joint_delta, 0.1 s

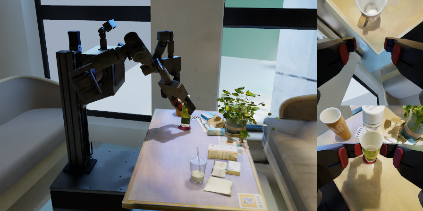R joints 23 105 132 79 97 -16 -131, 508 111 129, 38 46 -80, 77 -64 -1, 40. L joints -148 -62 125 -113 -73 132 -21, 383 423 137, 1 -2 -100, -71 -70 1, 106. Camera 517 -1776 850, -10 93 -34, 99 10 0

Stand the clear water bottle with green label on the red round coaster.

R500503498499499501504497
